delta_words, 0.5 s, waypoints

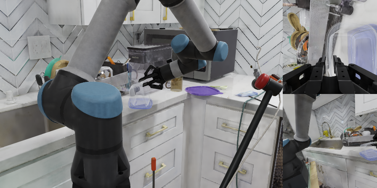R 9 297 1252, -87 42 27, 42 90 -4, 15. Camera 410, 0 27 96, 100 0 0

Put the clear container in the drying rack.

R left 2 up 12 near 2 tipaway 0 close 14
